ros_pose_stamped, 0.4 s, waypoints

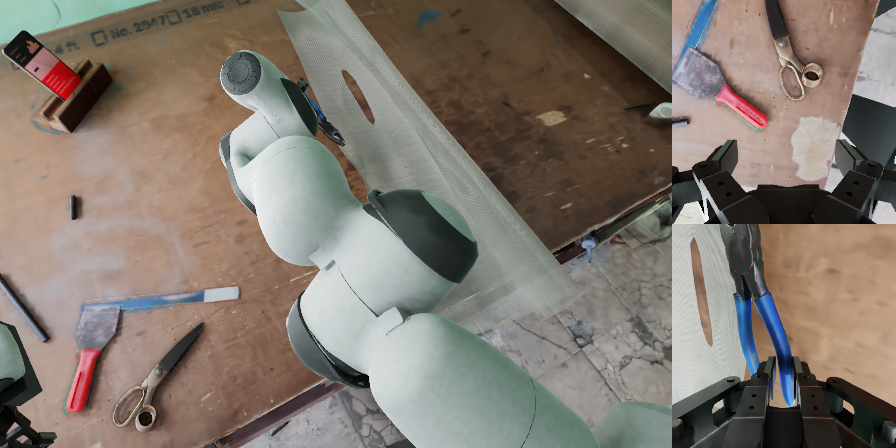R 841 -181 87, 48 -31 -82, -24 85 -46, 14. L 316 311 197, -1 0 -100, -93 -35 1, 85. Camera 167 -65 812, 43 -15 -89, -30 -95 1
right_pose: {position: {x: 0.8408, y: -0.1815, z: 0.0874}, orientation: {x: -0.176, y: 0.938, z: -0.206, w: 0.218}}
right_gripper: {position: 0.0144}
left_pose: {position: {x: 0.3160, y: 0.3109, z: 0.1971}, orientation: {x: 0.823, y: -0.568, z: -0.002, w: 0.002}}
left_gripper: {position: 0.0845}

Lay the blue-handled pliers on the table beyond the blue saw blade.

right_pose: {position: {x: 0.7628, y: -0.0267, z: 0.0936}, orientation: {x: -0.219, y: 0.929, z: -0.202, w: 0.219}}
right_gripper: {position: 0.0001}
left_pose: {position: {x: 0.3161, y: 0.3109, z: 0.1971}, orientation: {x: 0.823, y: -0.568, z: -0.003, w: 0.002}}
left_gripper: {position: 0.0846}
